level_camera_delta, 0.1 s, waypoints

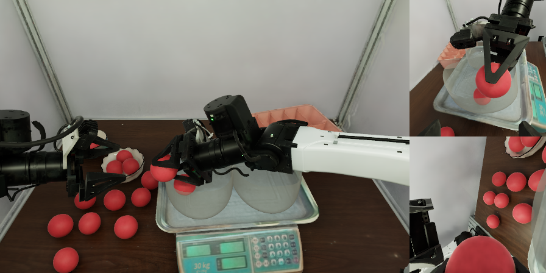R -84 406 388, -88 45 14, 47 86 17, 53. L -178 375 372, 88 28 38, 34 18 -92, 75. Camera 657, 0 64 77, 100 0 0

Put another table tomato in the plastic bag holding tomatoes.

R531488519533478475498 L430566459487509514501
